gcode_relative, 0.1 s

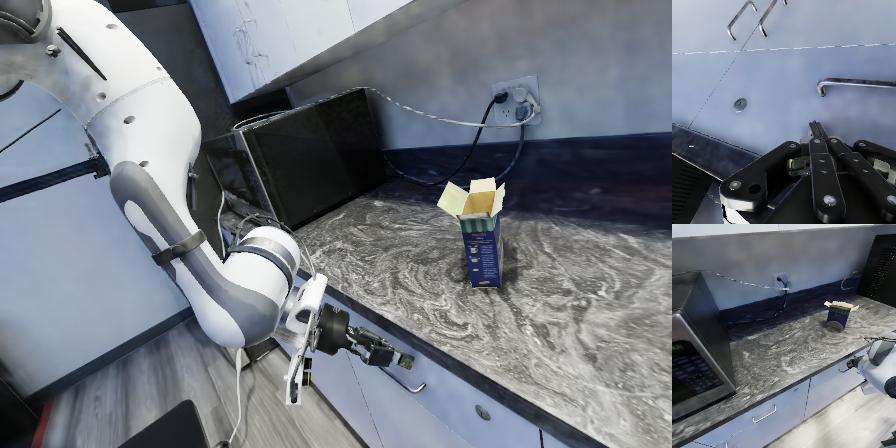R 507 -37 -72, 53 -56 -63, 40 83 -40, 0. Camera 270 -377 356, 46 81 -36, 77 -57 -30

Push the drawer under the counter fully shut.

G91 G1 X4.5 Y0.0 Z1.0 A0.0 B0.0 C0.0 S0.3
